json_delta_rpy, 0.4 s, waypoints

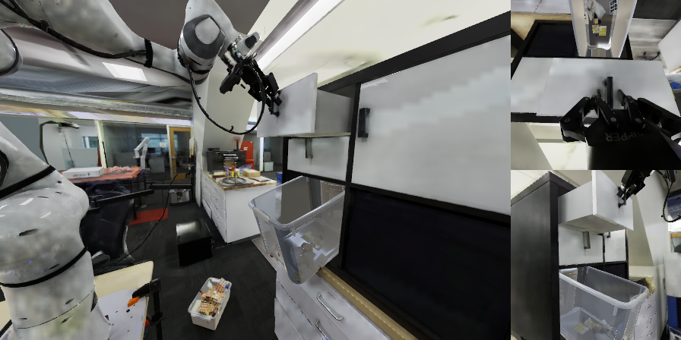R 583 21 680, 77 -2 -64, 2 100 -1, 43. Camera 228 -465 523, 49 86 -15, 87 -49 1

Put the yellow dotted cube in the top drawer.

{"arm": {"position": {"x": -30.4, "y": -3.1, "z": -163.2}, "rotation": {"roll": -2.9, "pitch": 18.3, "yaw": -11.5}, "grip": 0.50}}
